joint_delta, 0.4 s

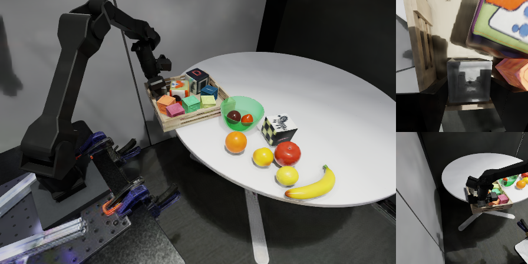R joints 36 143 112 -53 8 55, 417 268 49, 16 -6 -98, -34 -94 0, 50. Camera 73 -383 501, 47 53 -70, 75 -66 0

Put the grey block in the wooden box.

R500505497507500500511
